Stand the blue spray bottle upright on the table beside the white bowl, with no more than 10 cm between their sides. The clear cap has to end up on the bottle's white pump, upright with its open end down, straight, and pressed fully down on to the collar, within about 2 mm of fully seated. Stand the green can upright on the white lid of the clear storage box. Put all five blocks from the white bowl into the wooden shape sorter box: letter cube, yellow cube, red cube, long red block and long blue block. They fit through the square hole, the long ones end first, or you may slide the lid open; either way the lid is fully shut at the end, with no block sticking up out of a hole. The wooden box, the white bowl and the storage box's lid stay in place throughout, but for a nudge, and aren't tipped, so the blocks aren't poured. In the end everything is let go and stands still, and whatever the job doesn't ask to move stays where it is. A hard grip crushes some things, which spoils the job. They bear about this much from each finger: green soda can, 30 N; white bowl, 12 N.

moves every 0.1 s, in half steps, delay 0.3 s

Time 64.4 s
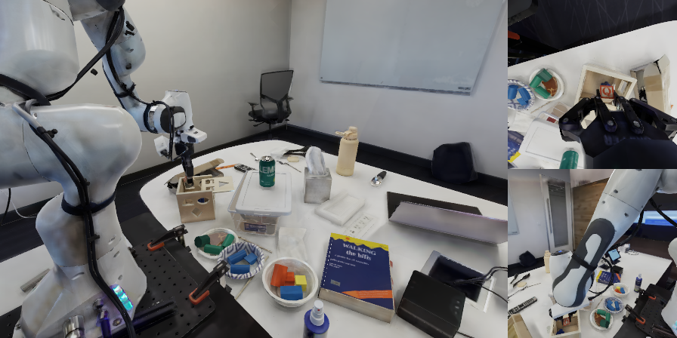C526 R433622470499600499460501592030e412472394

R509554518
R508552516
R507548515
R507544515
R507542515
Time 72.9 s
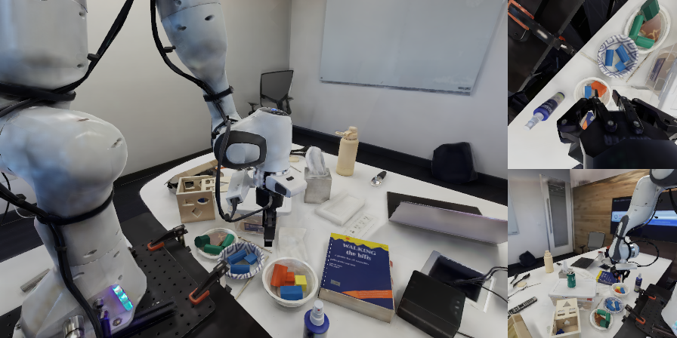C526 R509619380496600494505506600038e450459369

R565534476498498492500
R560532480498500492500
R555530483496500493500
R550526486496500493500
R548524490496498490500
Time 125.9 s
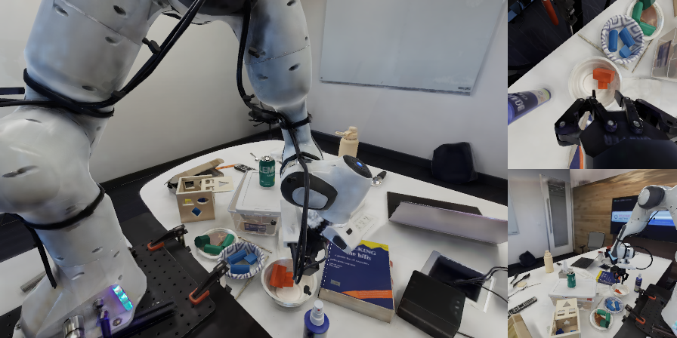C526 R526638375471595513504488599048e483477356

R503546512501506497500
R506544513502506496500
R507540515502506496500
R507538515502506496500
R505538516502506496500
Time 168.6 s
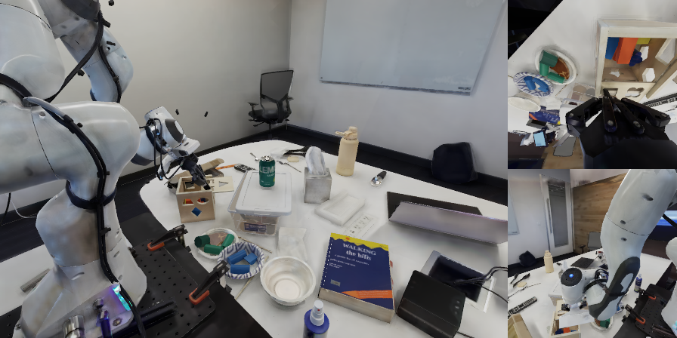C526 R453626463542591503486503599000e397479396

R500512519
R498508513
R500502507
R499496503
R500494500
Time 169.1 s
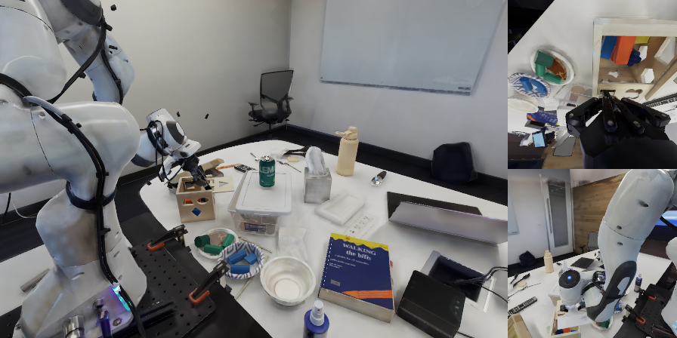C526 R453628465543590504486502599000e396481397

R501494497
R501494497
R501494497
R501494497
R501494497
R501494497
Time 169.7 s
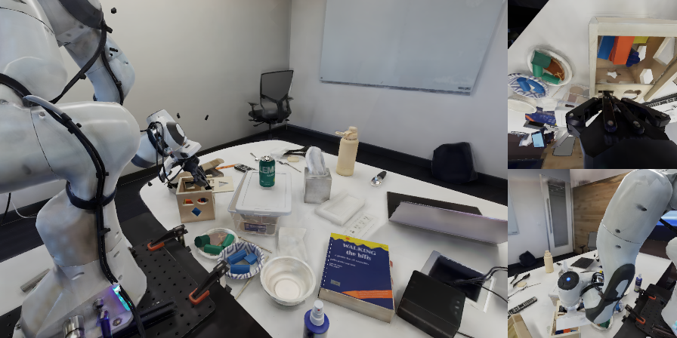C526 R453629466543590504486502599000e396482398

R501494497
R470496493
R440496490
R437496489
R424498483
R425498481
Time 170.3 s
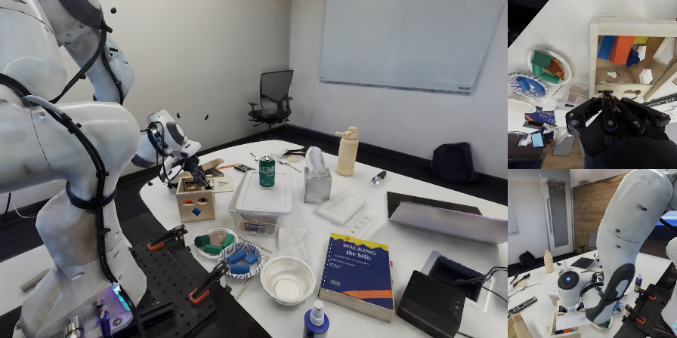C526 R452629466543590505485502599000e395482398

R430498477
R447498479
R454498479497506499500
R462498481497506499500
R467498480497506499500
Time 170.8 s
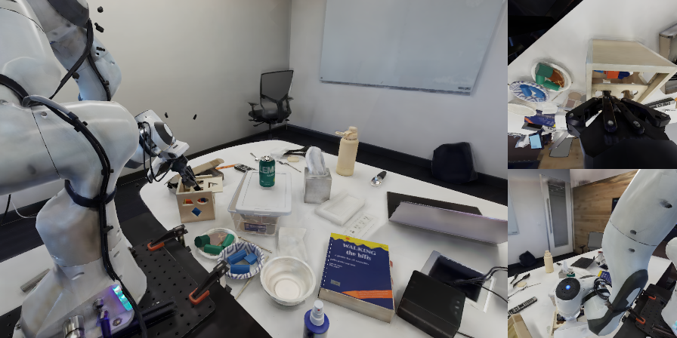C526 R441629466542591506483501598000e390482395

R470498481497506499500
R470498481497506499500
R470498481497506499500
R470498481498506501500
R470498481498508501500
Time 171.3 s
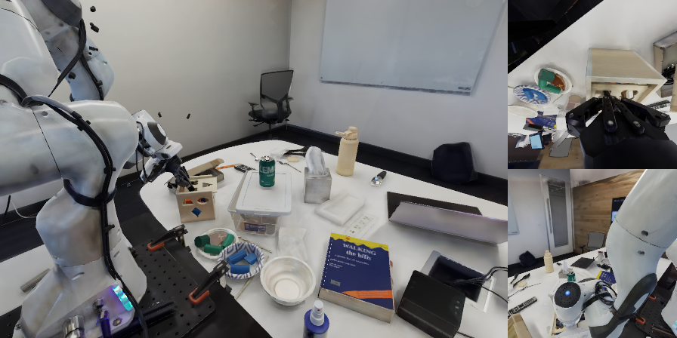C526 R436629465542591506482501598000e388481393

R470498481498508501500
R474498481497506499500
R480498482497506499500
R484500482497506499500
R487500482497506499500
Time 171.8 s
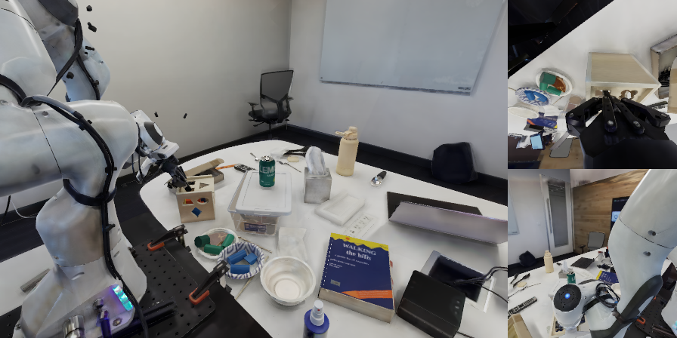C526 R433629465542591507483501598000e386481392

R490500483497506499500
R490500483497506499500
R489498486
R491498489
R494500494
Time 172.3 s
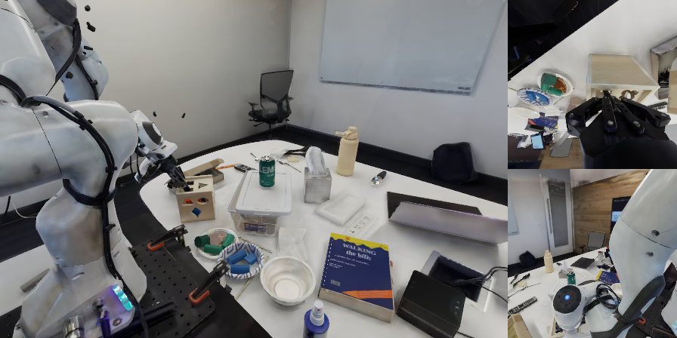C526 R432629464542591506483501599000e386481391

R498500497
hold
hold
hold
hold
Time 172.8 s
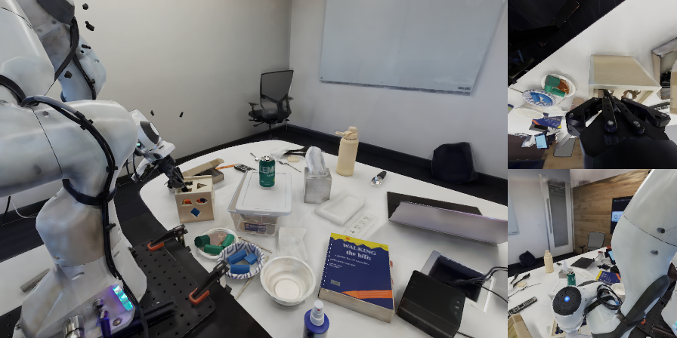C526 R430628463542591504485502599000e386480390

R508484502
R518468503
R524432509
R530398514
R536402539500496500540
R538418559500496500540
R542442575498494501540
R549466592495484503531
R555482605493476507521
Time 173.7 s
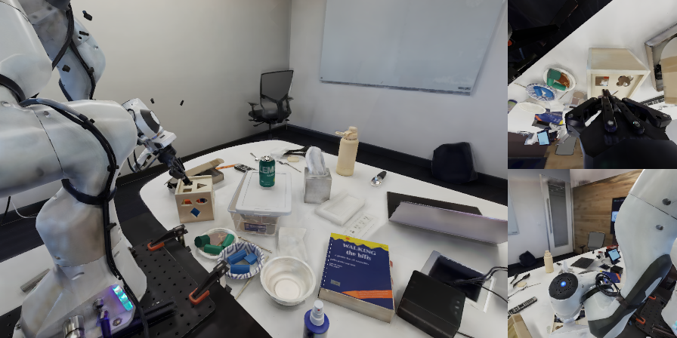C526 R433618465541591504487501599008e389474387

R550494596492474510512
R547504591488470515500
R541512585485464518500
R535520580483458522500
R534524575484456524500
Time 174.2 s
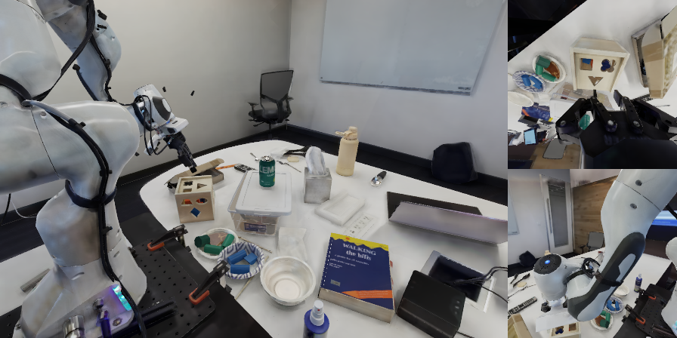C526 R439611478537593505478503597044e399472390

R532530567482456525500
R531534563482454525500
R528540558482454525500
R527544556482454525500
R526546554482456525500
